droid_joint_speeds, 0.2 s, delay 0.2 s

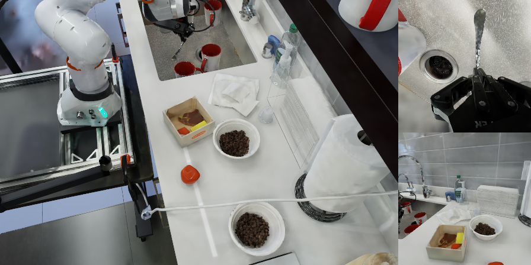R joints 35 44 7 -122 -43 171 31, 382 405 -96, 12 5 -99, -77 64 -6, 7. Camera 181 -791 942, 12 53 -84, 97 -22 0

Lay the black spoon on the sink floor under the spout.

[-0.34, 0.30, 0.36, 0.37, 0.34, -0.45, -0.52, 1.00]
